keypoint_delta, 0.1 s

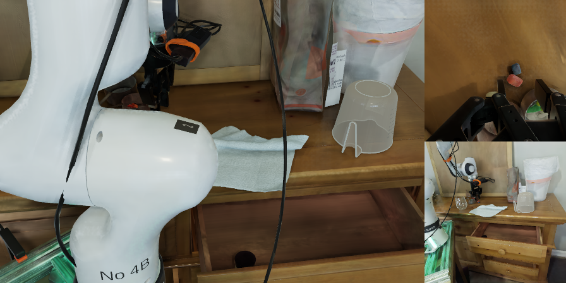R -119 561 914, 0 100 1, -35 1 -94, 40. Camera 604, 0 58 81, 100 0 0

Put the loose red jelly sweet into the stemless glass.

R499524506498500504499499494
